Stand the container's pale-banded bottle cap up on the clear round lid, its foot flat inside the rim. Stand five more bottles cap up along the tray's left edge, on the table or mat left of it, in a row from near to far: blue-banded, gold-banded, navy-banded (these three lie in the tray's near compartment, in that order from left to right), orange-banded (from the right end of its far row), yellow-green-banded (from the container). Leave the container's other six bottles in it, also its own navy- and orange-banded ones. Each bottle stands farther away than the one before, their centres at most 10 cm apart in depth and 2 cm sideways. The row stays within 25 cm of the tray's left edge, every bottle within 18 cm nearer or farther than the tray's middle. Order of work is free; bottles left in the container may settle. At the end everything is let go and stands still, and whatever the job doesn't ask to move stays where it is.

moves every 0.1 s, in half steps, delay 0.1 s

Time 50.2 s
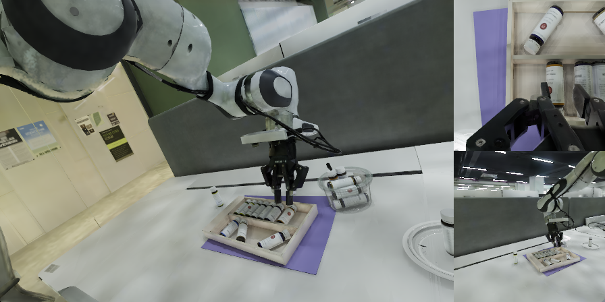C513 R507582384465587465430500571035e460470326

R491510489487496493500
R500508484489496493500
R508508481491498495500
R511508478492498496500
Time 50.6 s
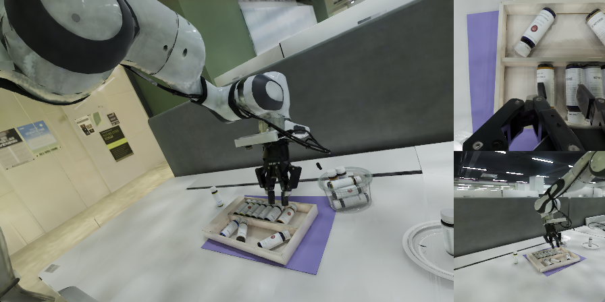C513 R505582385467587463430503571035e458470327

R509508480492498496500
R506508482492496496500
R503506485493496498500
R500504490493498498500
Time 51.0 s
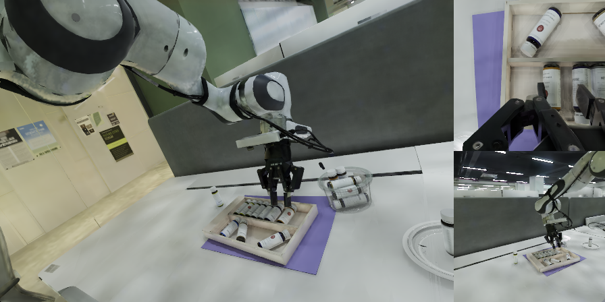C513 R506583383468587461429506570035e458471327

R499500496
hold
hold
R503498503
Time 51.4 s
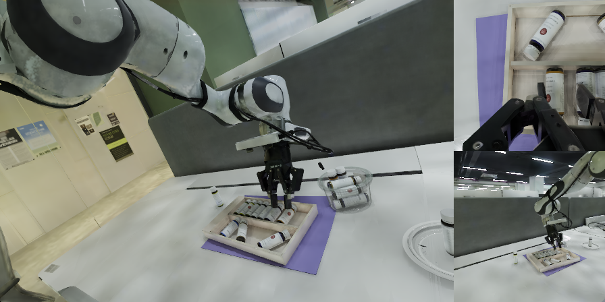C513 R506583382469586459429508570035e458471328

R503498503
R503498503
hold
hold
hold
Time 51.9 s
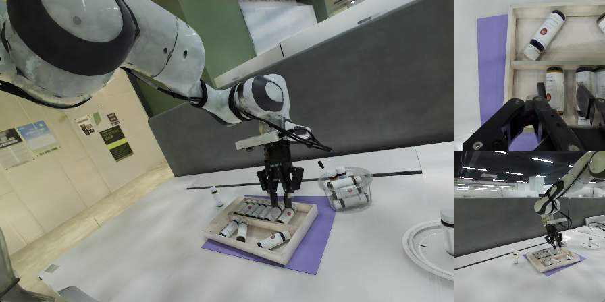C513 R506583382469586459429508570035e458471328

hold
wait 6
R505506503503500500500
R509512505
R511524504
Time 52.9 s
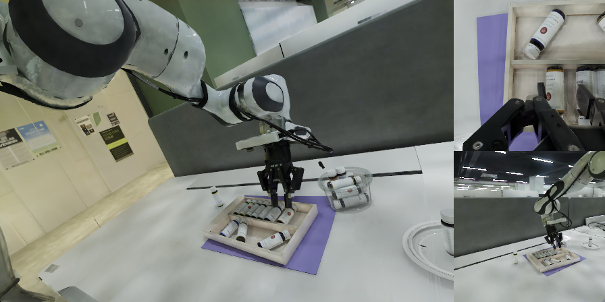C513 R507583383469586459429508570035e458472328

R511534501
R508544501
R507548502
R507540505
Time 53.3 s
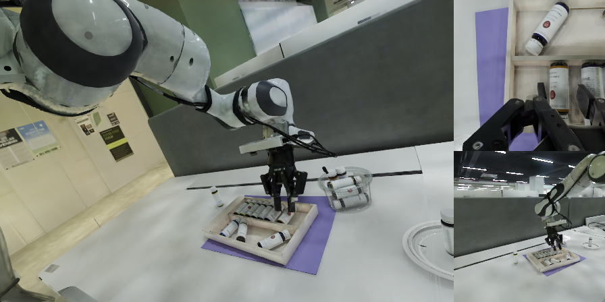C513 R507588382469586459429508570035e459476328

R508530507
R506518508506498498500
R506508508506498498500
R505502506504498499465
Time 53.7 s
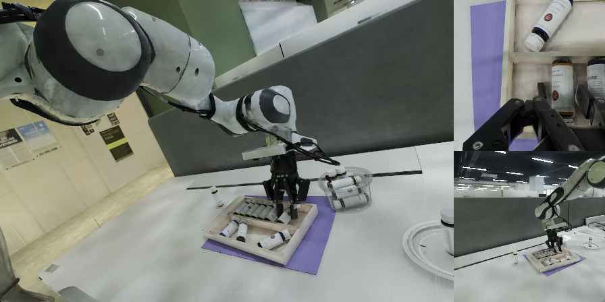C513 R507591382469586459429508570035e459479328

R503500503504498499465
R500496500503498500468
R499496498503498500477
R494478492500498503477
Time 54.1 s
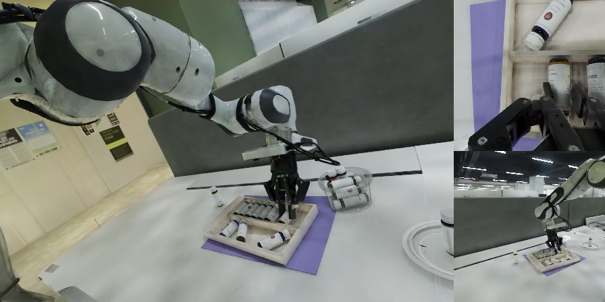C513 R507591382469586459429508570023e459478328

R489460486498498504477
R489430486
R488404489
R480400498502502493490
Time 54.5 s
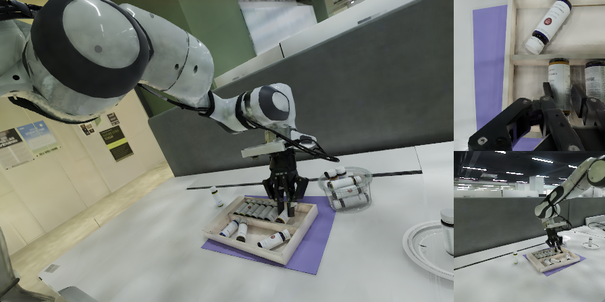C513 R507588382468585458429508570023e459476328

R467408504505506483490
R440434521509516467490
R414456534514524450490
R389470544515530433490
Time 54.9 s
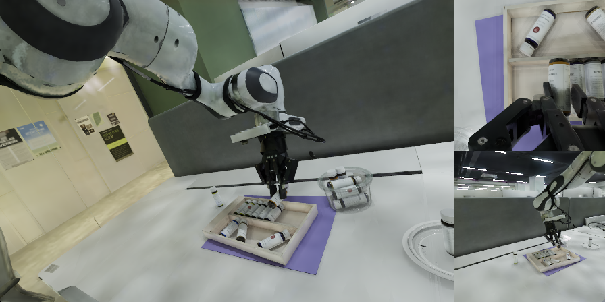C513 R505577389477591465436513576023e452462328

R374474545518536424490
R367474546521538418490
R369474545524540416490
R377476546527542416490
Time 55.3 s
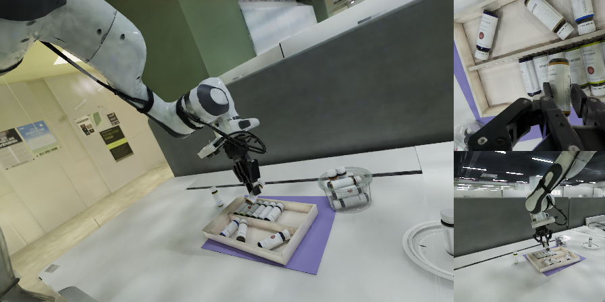C513 R488576403511596474461528588023e433448331

R385476549530542416490
R392478554530542416490
R397478560530542416490
R403482568530540416490
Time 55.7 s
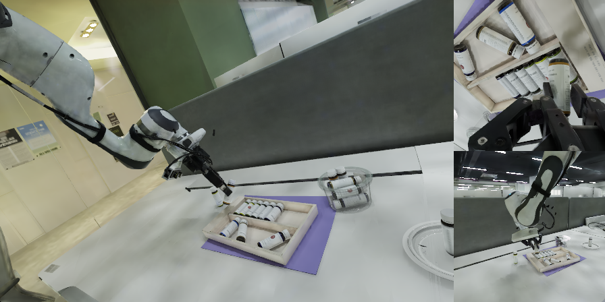C513 R469572413548586480495526597023e408447335

R410488573527542416490
R424512577524538421490
R436536580520532427490
R462562567516522443490
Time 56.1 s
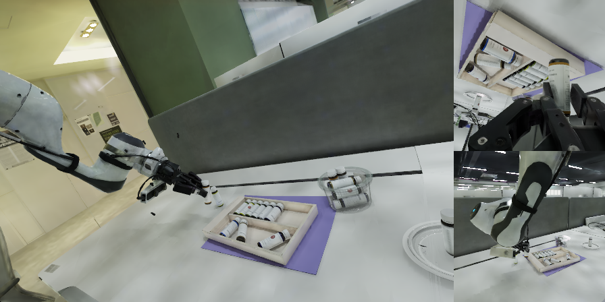C513 R454570420570567476521512597023e390457339

R483580555512516457490
R502566537505508475490
R510542525503506487490
R508520516
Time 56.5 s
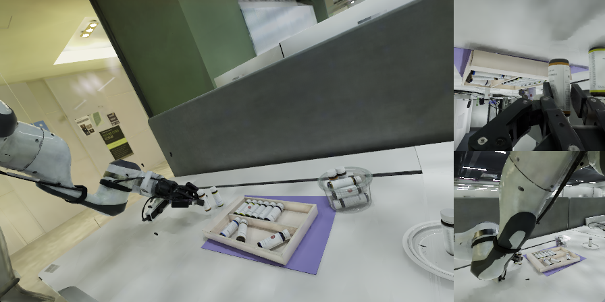C513 R449580426582551474529501596023e384479343

R506502511
R502496506499504506490
R500498500499502506490
R497504497498502507490
